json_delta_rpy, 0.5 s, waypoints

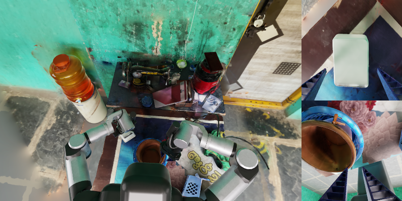R 260 -105 207, -13 24 -96, -56 -82 -13, 31. L 468 165 77, 20 17 -97, 65 -76 0, 103. Camera 25 -50 1274, 50 3 -87, 4 -100 -1

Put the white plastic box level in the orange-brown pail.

{"right": {"grip": 0.31}, "left": {"position": {"x": 5.1, "y": 4.8, "z": -26.3}, "rotation": {"roll": 0.0, "pitch": -0.2, "yaw": 0.1}}}
